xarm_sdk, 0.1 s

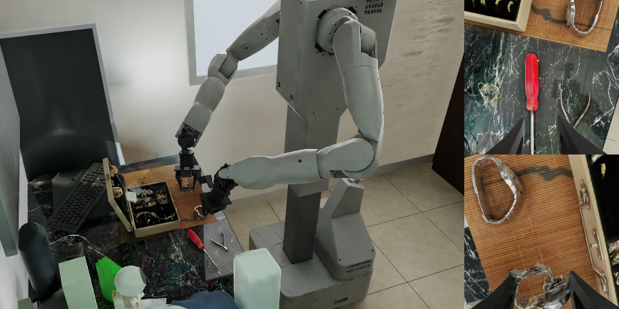R 557 2 75, 11 33 -94, 96 -28 2, 46. L 544 253 144, 27 -29 -92, -95 -22 -21, 29. Base. Camera 902 1522 1304, -28 -78 -56, -94 34 0
right.set_servo_cartesian([557.1, 1.9, 74.8, 179.0, -20.3, 73.9])
right.set_gripper_position(439)
left.set_servo_cartesian([543.7, 252.7, 144.0, -167.4, -19.7, -81.4])
left.set_gripper_position(277)
base.move(0.0, 0.0, 0.0)

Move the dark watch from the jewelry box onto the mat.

right.set_servo_cartesian([542.7, 1.8, 62.1, 179.7, -20.0, 73.6])
right.set_gripper_position(14)
left.set_servo_cartesian([543.8, 252.6, 144.0, -167.5, -19.7, -81.4])
left.set_gripper_position(283)
